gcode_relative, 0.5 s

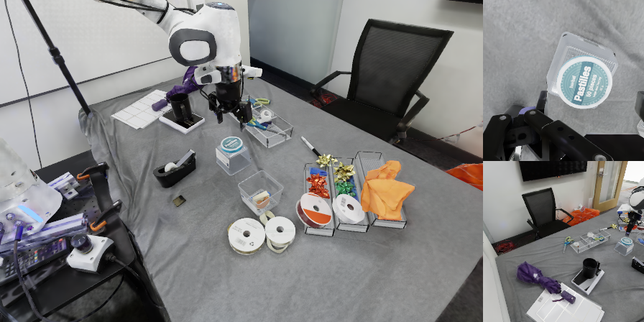R 606 -135 159, 0 2 -100, 35 -94 -2, 88. Camera 269 -724 620, 39 63 -67, 82 -57 -6

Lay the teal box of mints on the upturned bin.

G91 G1 X0.4 Y-0.2 Z-0.4 A0.0 B0.0 C0.0 S88.2
